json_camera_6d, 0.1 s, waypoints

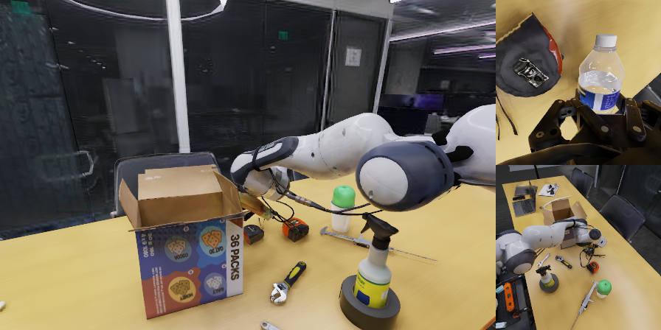R -82 206 917, -56 73 40, -83 -47 -30, 63. Camera 529, -1 -95 -31
{"arm": {"position": [-0.082, 0.206, 0.917], "rotation": [0.028, 0.493, -0.870, -0.830, -0.473, -0.295], "gripper": 0.063}}

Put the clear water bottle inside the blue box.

{"arm": {"position": [-0.064, 0.138, 0.888], "rotation": [0.034, 0.480, -0.877, -0.832, -0.472, -0.291], "gripper": 0.023}}
